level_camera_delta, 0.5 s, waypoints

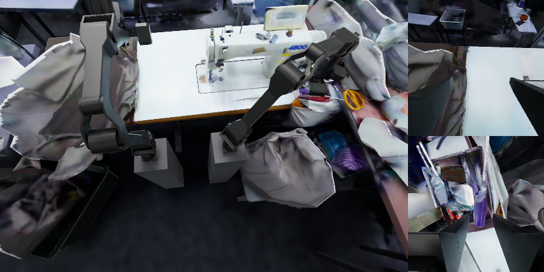R 477 688 498, 13 99 -3, -28 0 -96, 36. L -270 489 564, -8 65 75, 99 0 11, 85. Camera 774, 0 93 36, 100 0 0

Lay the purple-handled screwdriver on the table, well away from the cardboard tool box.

R504535499500503500501 L500500500500500500500
